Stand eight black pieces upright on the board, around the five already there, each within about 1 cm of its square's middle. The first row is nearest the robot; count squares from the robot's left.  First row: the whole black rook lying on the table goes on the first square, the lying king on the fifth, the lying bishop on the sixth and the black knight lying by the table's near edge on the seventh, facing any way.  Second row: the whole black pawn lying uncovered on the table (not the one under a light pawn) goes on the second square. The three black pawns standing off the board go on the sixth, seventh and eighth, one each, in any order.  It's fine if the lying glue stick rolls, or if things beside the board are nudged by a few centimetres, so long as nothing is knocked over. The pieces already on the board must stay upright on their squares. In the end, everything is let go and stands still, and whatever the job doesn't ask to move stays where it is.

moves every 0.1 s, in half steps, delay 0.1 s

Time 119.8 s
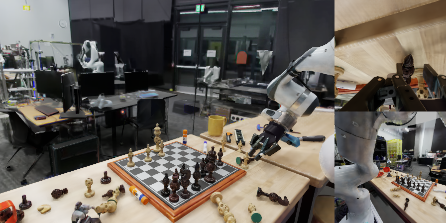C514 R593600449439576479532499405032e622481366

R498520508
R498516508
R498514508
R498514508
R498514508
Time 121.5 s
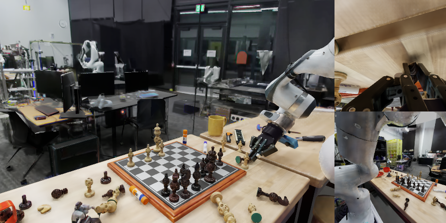C514 R592601451439576478530496405014e622482368

R480414478460528478490
R482416476458530476490
R482424472456530474490
R482430472456532474490
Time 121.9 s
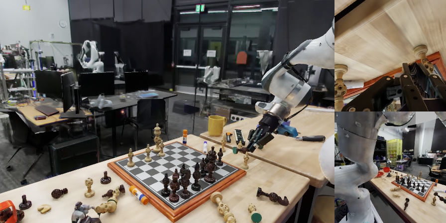C514 R589590450442576470516475404014e618479366

R484436472458532474490
R484440474458532472490
R484440474458532472490
R484442474460532470490
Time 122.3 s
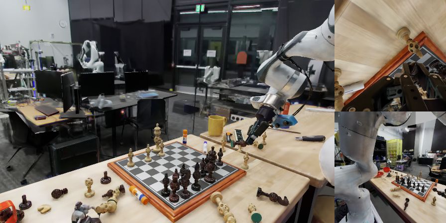C514 R585582447446576463497454411014e615477365

R482442474460532468490
R482444472460532468490
R480446472462532468490
R480448472462530466490
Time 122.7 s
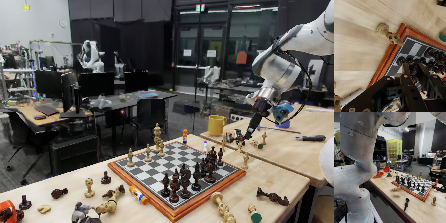C514 R582575444451575455477439424014e612477365

R478452470464530466490
R476454468464530464490
R474456466464530462490
R472458466466530462490
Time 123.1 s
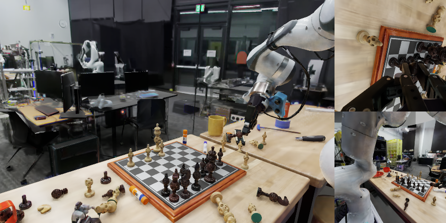C514 R578569441456573448456432441014e609476365

R472462466466530462490
R470464464468530460490
R470468462468530460490
R468468462468530458490
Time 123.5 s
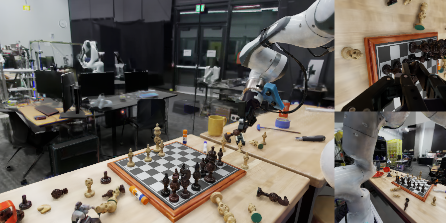C514 R573565437461571441437433461014e606476365

R468472460470530458490
R466472460470528456490
R466476458470528456490
R464478458472528456490
